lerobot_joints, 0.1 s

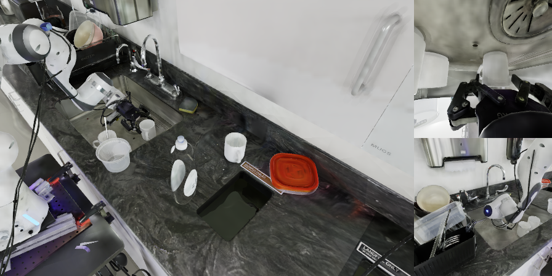R joints 40 52 -13 -101 -54 116 146, 574 92 60, 22 -84 -50, 97 25 0, 84. Camera 102 -749 924, 51 49 -71, 70 -72 1
{"j1.pos": 40.3, "j2.pos": 51.9, "j3.pos": -12.6, "j4.pos": -101.4, "j5.pos": -54.1, "j6.pos": 116.2, "j7.pos": 146.3, "grip.pos": 100}

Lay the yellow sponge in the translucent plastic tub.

{"j1.pos": 41.8, "j2.pos": 49.0, "j3.pos": -10.1, "j4.pos": -101.1, "j5.pos": -51.5, "j6.pos": 111.7, "j7.pos": 145.4, "grip.pos": 100}
